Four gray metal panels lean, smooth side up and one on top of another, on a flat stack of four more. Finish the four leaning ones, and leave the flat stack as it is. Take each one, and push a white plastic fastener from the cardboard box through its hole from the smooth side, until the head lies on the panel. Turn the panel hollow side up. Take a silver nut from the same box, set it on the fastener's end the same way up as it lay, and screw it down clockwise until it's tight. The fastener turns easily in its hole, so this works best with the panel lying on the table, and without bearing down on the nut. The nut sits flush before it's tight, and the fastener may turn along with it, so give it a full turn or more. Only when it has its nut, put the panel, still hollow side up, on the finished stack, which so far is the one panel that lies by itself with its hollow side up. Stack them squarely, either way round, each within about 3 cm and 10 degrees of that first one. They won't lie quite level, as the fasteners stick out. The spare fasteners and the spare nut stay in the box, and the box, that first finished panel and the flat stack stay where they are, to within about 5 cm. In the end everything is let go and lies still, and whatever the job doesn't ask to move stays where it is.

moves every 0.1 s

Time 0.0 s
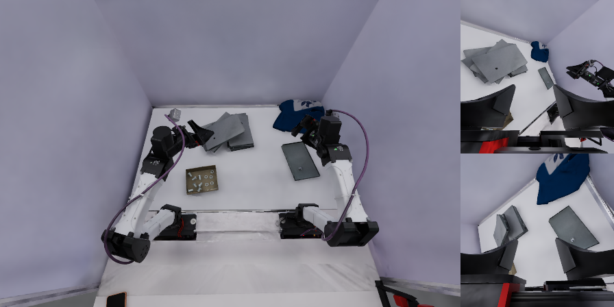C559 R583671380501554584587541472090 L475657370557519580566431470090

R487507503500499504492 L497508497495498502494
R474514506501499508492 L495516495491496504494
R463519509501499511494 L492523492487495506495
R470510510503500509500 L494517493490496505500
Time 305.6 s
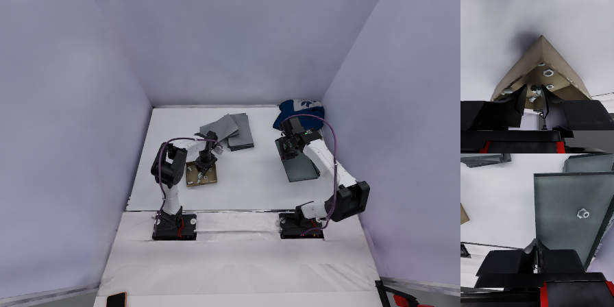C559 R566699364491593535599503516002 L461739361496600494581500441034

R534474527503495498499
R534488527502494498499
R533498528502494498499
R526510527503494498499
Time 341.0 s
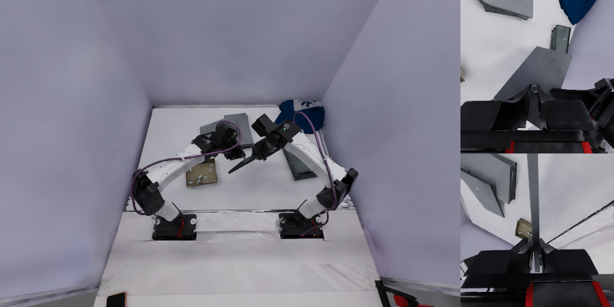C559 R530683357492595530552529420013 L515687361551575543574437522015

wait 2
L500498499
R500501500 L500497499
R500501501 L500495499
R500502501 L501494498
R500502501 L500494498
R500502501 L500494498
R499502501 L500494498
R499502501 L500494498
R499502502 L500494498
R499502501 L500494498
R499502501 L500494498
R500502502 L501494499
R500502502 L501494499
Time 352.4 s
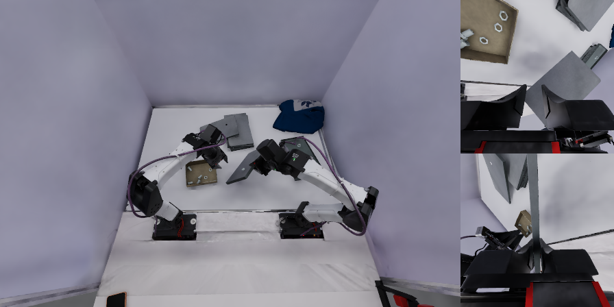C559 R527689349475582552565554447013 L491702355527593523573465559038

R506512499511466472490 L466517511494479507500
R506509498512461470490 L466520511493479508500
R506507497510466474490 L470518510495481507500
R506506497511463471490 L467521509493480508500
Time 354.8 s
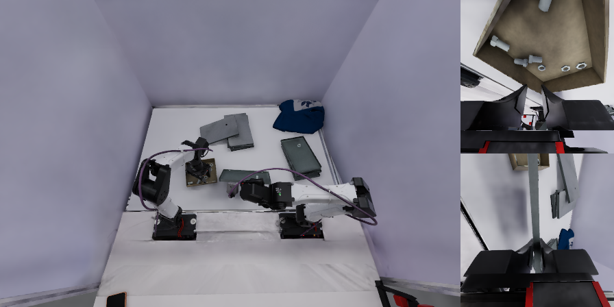C559 R523702333461566564501431572013 L468730347503600492546505589035

R510520486530498498490 L491513522506493504500
R512512495524502498490 L491513522506493504500
R513510498523503499490 L490513522506493504500
R513509500522504499490 L490513522506493504500
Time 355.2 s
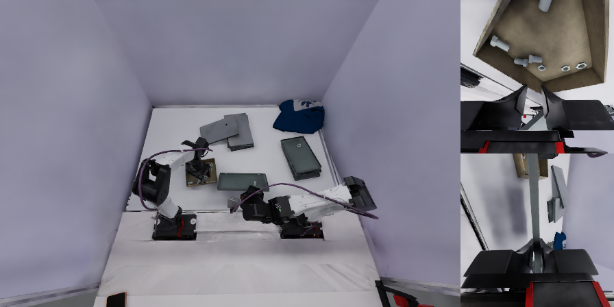C559 R522706327454553571501420560013 L468730347503600492546505589035

R516514498522504497490 L490513522506493504500
R517514499518503494490 L491513522506493504500
R517511503516504494490 L491513522506493504500
R518509507515505495490 L491513522506493504500
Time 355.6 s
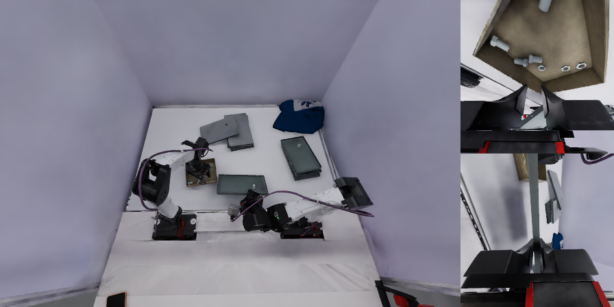C559 R521710324452546575503416554013 L468730347503600492546505589035

R519510507515505493490 L491513522506493504500
R520513506514504492490 L491513522506493504500
R520512506514504492490 L490513522506493504500
R521511506514503492490 L490513522506493504500
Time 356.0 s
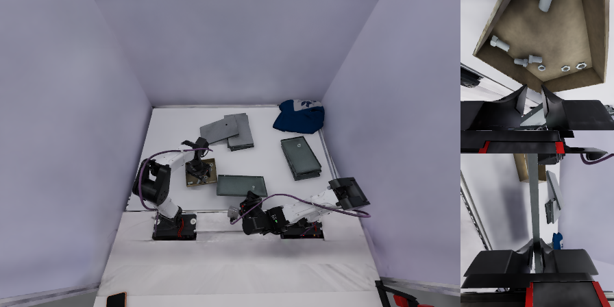C559 R521712323451543576505414551013 L468730347503600492546505589035

R521511507514503492490 L490513522506493504500
R521508508513503491490 L491513522506494504500
R521505509513504491490 L491513522506493504500
R521503510512504491490 L491513522506493504500
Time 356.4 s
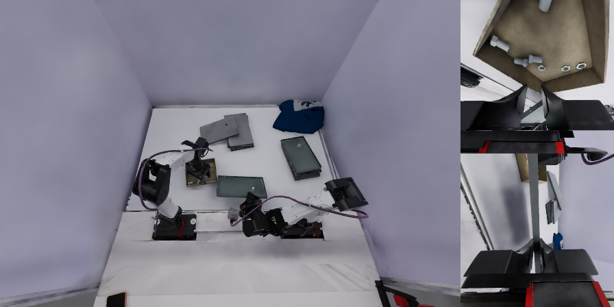C559 R520714322451541577505413550013 L468730347503600492546505589035

R521502510512504490490 L491513522506493504500
R522502510512503490490 L491513522506493504500
R522502510512503490490 L491513522506493504500
R521502509511503490490 L490513522506493504500
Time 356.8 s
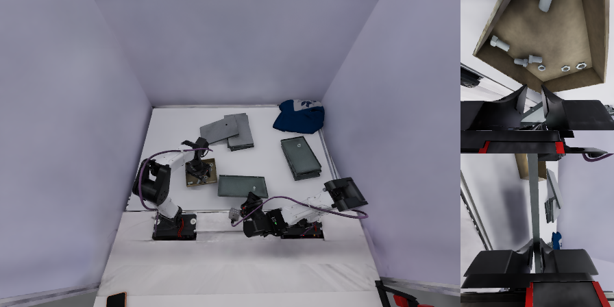C559 R523715323452540578504412547013 L468730347503600492546505589035

R515499507509503492490 L490513522506493504500
R510497506507502494490 L490513522506493504500
R507497504505502496490 L491513522506493504500
R504497502503501498490 L491513522506494504500
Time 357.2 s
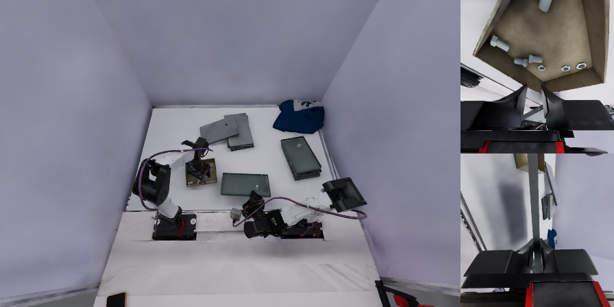C559 R525715324456537582500409541013 L468730347503600492546505589035

R502499501 L491513522506494504500
L491513522506493504500
L490513522506493504500
L490513522506493504500
R499510500 L493508517506493504500
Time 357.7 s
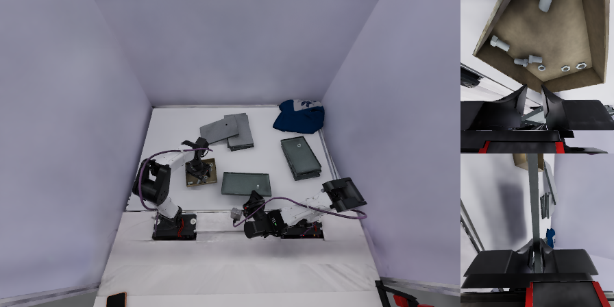C559 R526715324457536583499408540013 L468730347503600492546505589035

R499520499 L495502511506494504500
R499529499 L496498508506493504500
R497531499 L497493505506494504500
R494527498498500505490 L495493509505494503500
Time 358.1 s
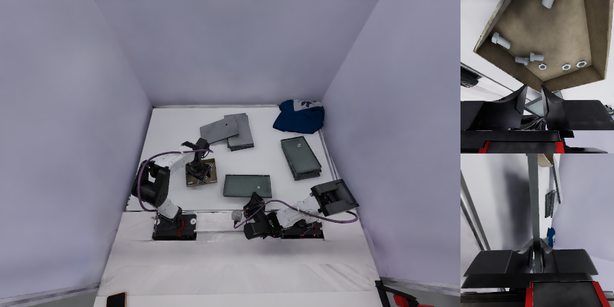C559 R528724325459537583494408538013 L469730346502600494544504590035

R492523498497500508490 L493492515505495503500
R491520498497500508490 L488495522505494503500
R492522497496499506490 L486495527505495503500
R493521497495498504514 L487500527505495503500
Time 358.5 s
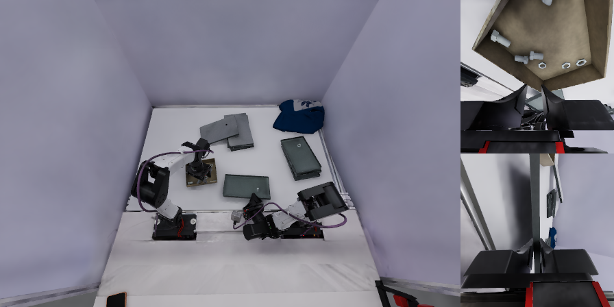C559 R527728325459533585498407536013 L469730347502600495543504590035

R494521496495498503505 L488505527505496503500
R494519496494497502518 L490510523505497503500
R494518496494497502510 L490514521505497503500
R495514495494497503510 L490514521505497503500
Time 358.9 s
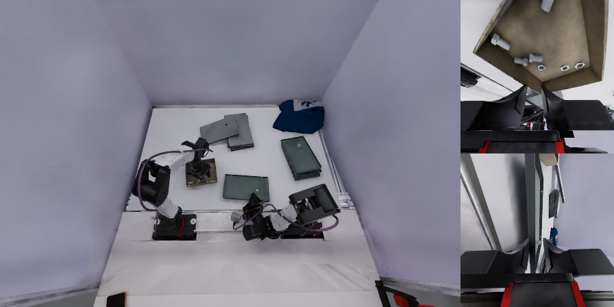C559 R527732325459533585499406535032 L468730347502600494543505590035

R495512494494498503500 L491513521505497503500
R495510489494498502500 L490514521505496503500
R494509484494498502500 L490513521505496503500
R494508479494498502500 L490513521505496504500
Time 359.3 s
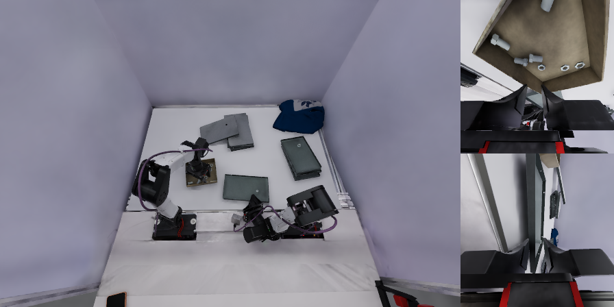C559 R527733323457533584498407536032 L469730347503600493543505590035

R494506478494499502500 L490513521506496504500
R497506483494500501500 L490513521506496504500
R500506487495501500500 L490513521506496504500
R502507489495502500500 L490513521506496504500
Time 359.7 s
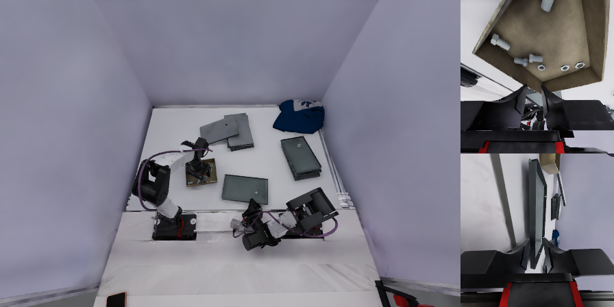C559 R525733318455533583499407537032 L469730347503600493543505590035

R501507489496502500500 L490513521505496504500
R501506488496502500500 L490513521506496504500
R501507489495501500500 L490513521506496504500
R502508489494501499500 L490513521506496504500
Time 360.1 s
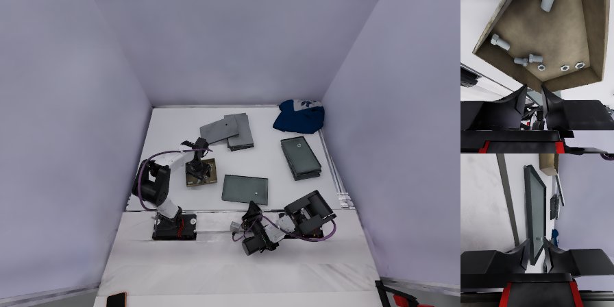C559 R525732315455532584500406535032 L469730347503600493543505590035

R503509492494501499500 L490513521505496504500
R502509494494502499500 L490513521506496504500
R502509496494502499500 L490513521506496504500
R501509496494502499500 L490513521506496504500
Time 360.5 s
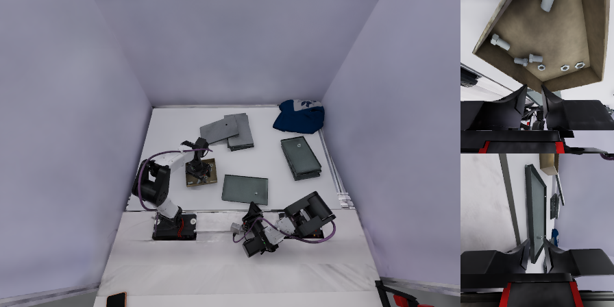C559 R525732314455531584500406535032 L469730347503600493543505590035

R500509496494501499500 L490513521506496504500
R500509496494501499500 L490513521506496504500
R500508496494501499500 L490513521506496504500
R501508496494501499500 L490513521506496504500
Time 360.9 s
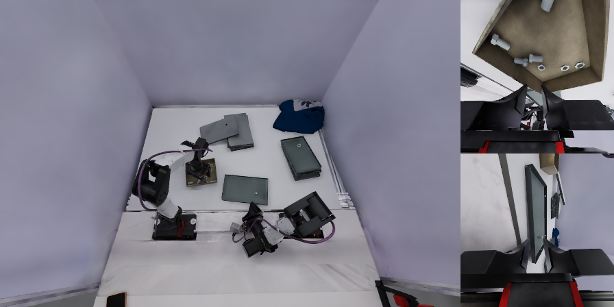C559 R525733314456532584501407537032 L469730347503600493543505590035

R501507497495500498500 L490513521506496504500
R501506498496500498500 L490513521506496504500
R501504499 L490513521506496504500
R501502500 L490513521505496504500
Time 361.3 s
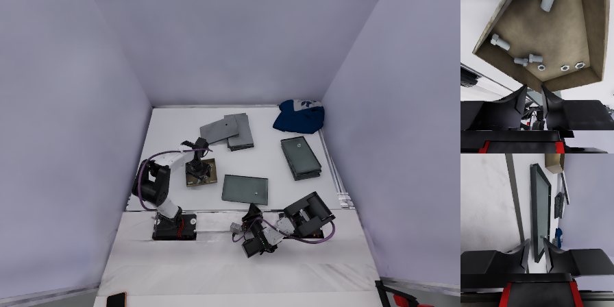C559 R525735313457536582500409540032 L469730347503600493543505590035

L490513521506496504500
L490513521506496504500
L490513521506496504500
L490513521506496504500
R494489503500502499500 L489515523506496504500
R489480505499505499500 L488517525506496504500
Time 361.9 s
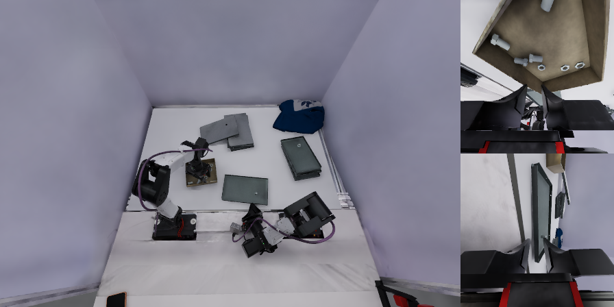C559 R525734313457537582499409541032 L469730347503600493543505590035

R479475508497509499493 L487521525506496504500
R474473510496513499493 L487524526506496504500
R473478513495515497490 L487528526506496505500
R475484514495515495495 L487532526507497506500
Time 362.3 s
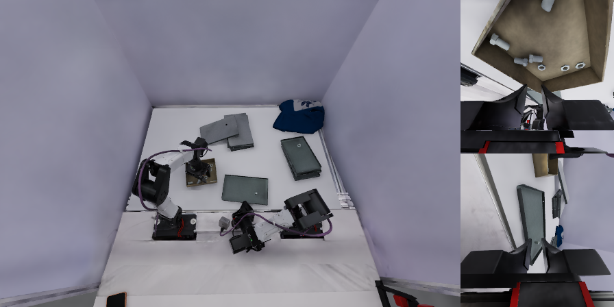C559 R514726315466540585507411545023 L469730347506600492543505590035

R479493514495515493492 L487532525507497506500
R482496514495515492495 L487531527508496507500
R482498513494515493492 L486529529509496507500
R481499513494516494495 L486529529509496507500
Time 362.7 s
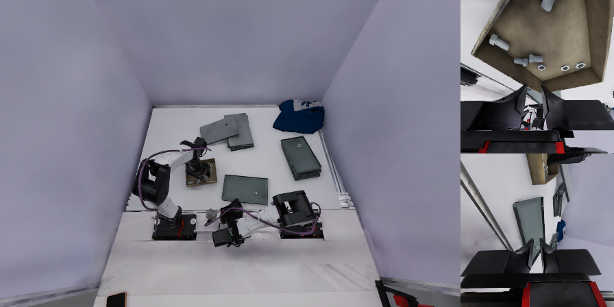C559 R505724318481546586510413549014 L469730347506599491543505590035

R481501513494516494493 L486529529509496507500
R482503513494516494500 L486529529509496507500
R485505512495516494500 L486529528509496507500
R488505511495515494500 L486529529509496507500
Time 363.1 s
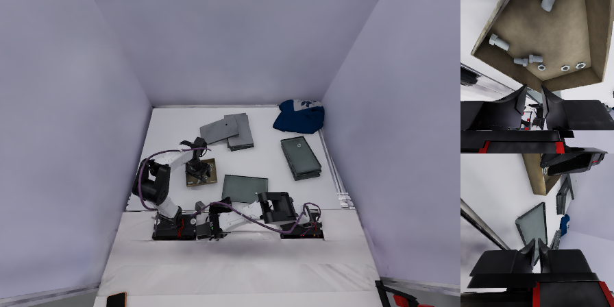C559 R496726321494552586515416552008 L469730347507599491543505590035

R493504509496512495500 L486529529509496507500
R498505508497510495492 L486530528509496508500
R500505506497509496492 L486529529509496508500
R499505506498508497500 L486529529509496508500
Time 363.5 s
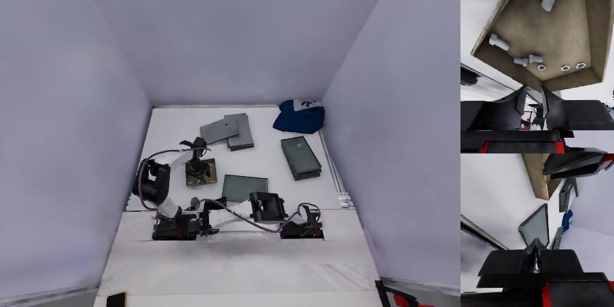C559 R492727323503554584517417553000 L469730347507599491543505590035

R499506506498507497500 L486529529509496508500
R500505506498506497500 L486529529510496508500
R499505506498506498500 L486528529510496508500
R497505506498506498500 L486529529510496508500
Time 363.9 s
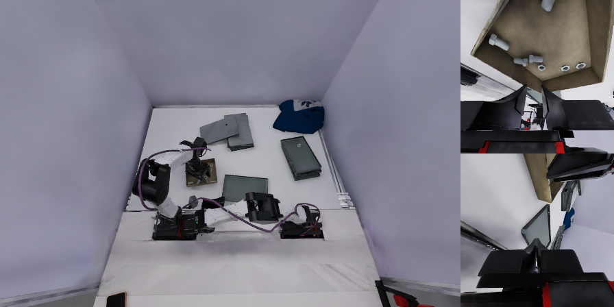C559 R490729323507556583518418554000 L469730347507599491543505590035

R499504506499506498500 L486529528509496508500
R502503505499504498500 L486530528509496508500
R505501505500503498500 L486530528509496508500
R505500504500503499500 L486530528509496508500
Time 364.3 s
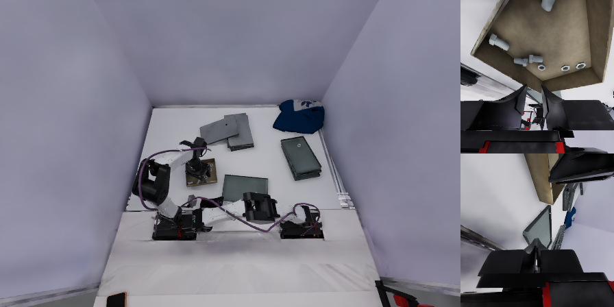C559 R489730324509556582518418554000 L469730347507599491543505590035

R505500504 L486529529509496508500
R505500504 L486529529509496508500
R504500504 L486529529509496508500
R502500503 L486529529509496508500
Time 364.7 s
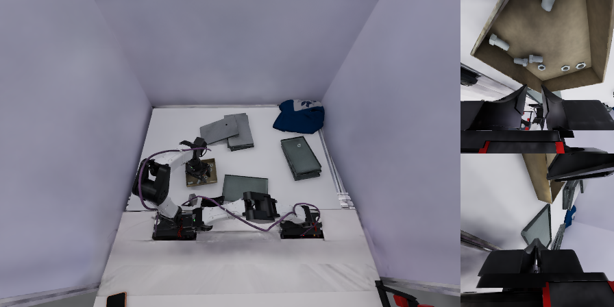C559 R490730325511556582519418554000 L469730347507599491543505590035

L486529529510496508500
L486528529510496508500
L486528529510496508500
L486530529509496508500
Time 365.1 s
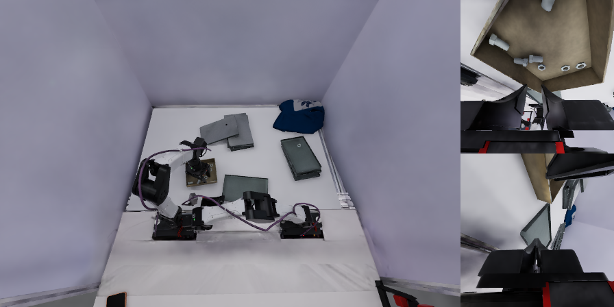C559 R491730325512556582519418553000 L469730347507599491543505590035

R498505500 L486530529509496508500
R498509501500501500500 L486530529509496508500
R498512501 L486529529509496508500
R498514501 L486529529510496508500
R499513501 L486529529510496508500
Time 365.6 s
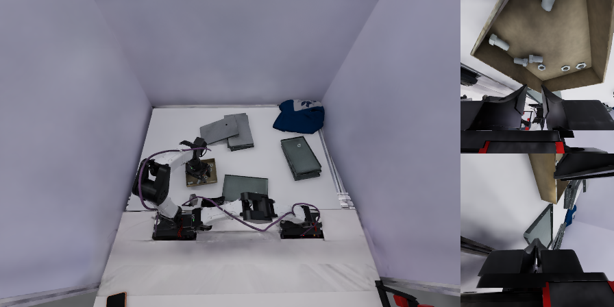C559 R491733325514556582518417553000 L469730347507599491543505590035

R498512501 L486528529510496508500
R497514501 L486530529509496508500
R498516501 L486530529509496508500
R499514501 L488524524509496508500
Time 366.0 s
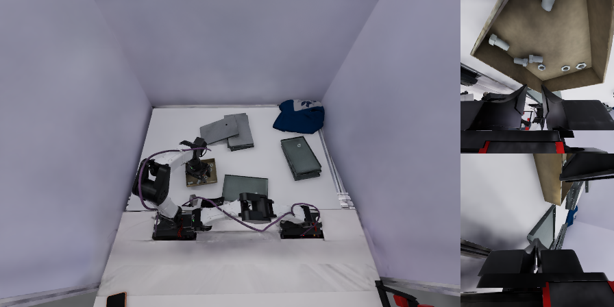C559 R490736325513556582519417553000 L469730347507599491543505590035

R500510501 L490517521510496508500
R501507501 L492512516509496508500
R501505501 L494507512509496508500
R502505501 L495502508507496508500
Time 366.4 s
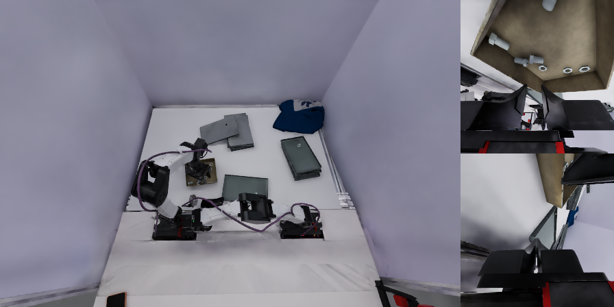C559 R490736325513556582519418553000 L469730346506600492544504590035

R502505501 L495496507507495508500
R502505501 L494496510506494506500
R502504501 L493490511506494505500
R501504500 L493486511505494504500
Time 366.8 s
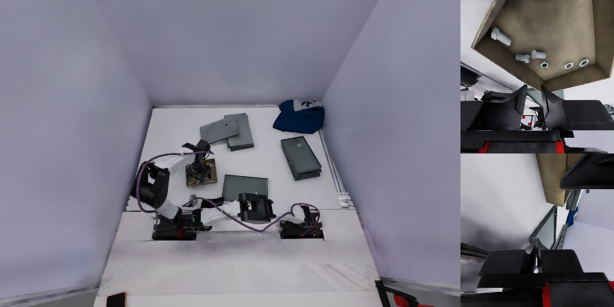C559 R490737325513555582519417553000 L470730345503600494544504590035

R501504500 L493483511505495503500
R501503499 L494484511505495503500
R501503499 L495483514506495503500
R501503499 L495482516506495503500
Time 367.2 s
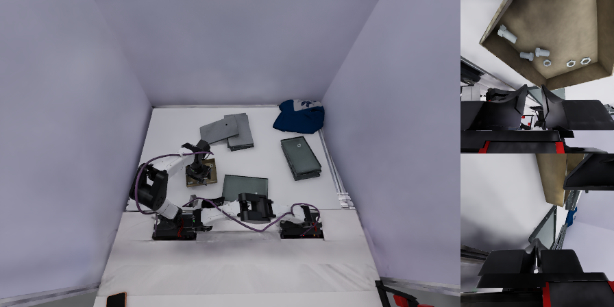C559 R490737326513554583518417552000 L469729343502600493543505590035

R500503499 L495481517506496502500
R500503498 L495480517506496502500
R500503498 L495480516506496502500
R501503498 L494482515505496502500
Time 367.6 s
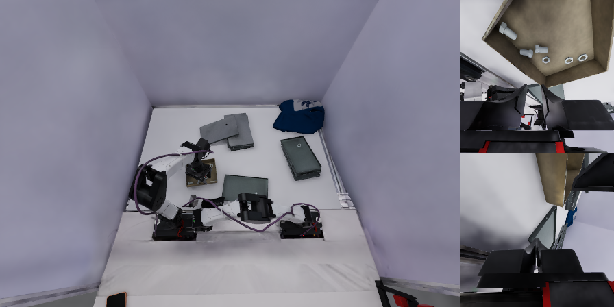C559 R490737326513554583518417552000 L470726344502600494543505590035

R500503498 L494485515505496502500
R500503499 L494488515505496502500
R500502498 L495489515506496502500
R500503498 L495489516506496502500
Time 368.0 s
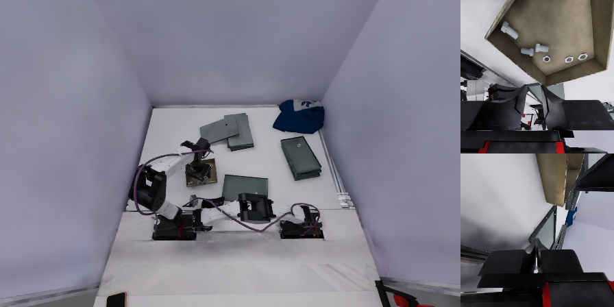C559 R490737326513554583518416552000 L469725344501600494543505590035

R500502498 L495489516506496502500
R500503498 L495490515506496502500
R500503498 L495494510504496501500
R500503498 L496498505502497501500
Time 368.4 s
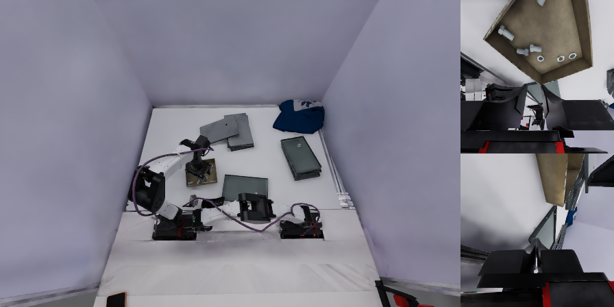C559 R490737326513554583518416552000 L469722347500600499541501591035

R500503498 L497500502
R500502498 L498501501
R500503498
R500502498
R500503498
R500503498
R500502498 L490489506
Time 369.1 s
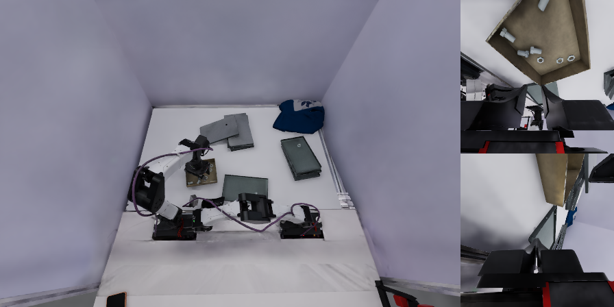C559 R490737326513554583518416552000 L468722348500600499540501592035

R500502498 L480477511
R500502498 L469472517499501500504
R500502498 L465474517499504500500
R500503498 L466482511497506500500
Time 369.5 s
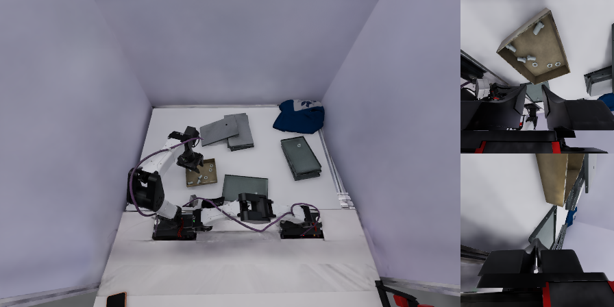C559 R490737326513554583518416552000 L459714355501600502534498594038

R500503498 L465488509496507501505
R500502498 L465491510496508501500
R500503498 L464492513496508500500
R500503498 L476496508496529500500
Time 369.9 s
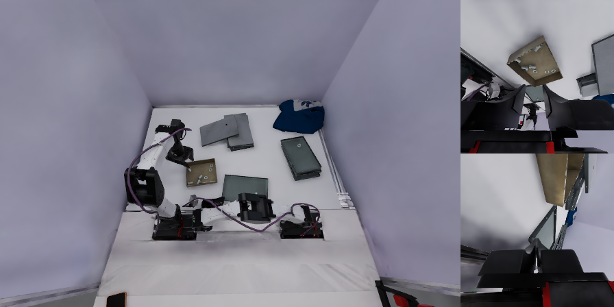C559 R490737326513554583518416552000 L447709360500600502535498594042

R500502498 L489500503496550501500
R500502498 L500504497496568501500
R500503498 L503505495496577501500
R500503498 L503505495497581500500
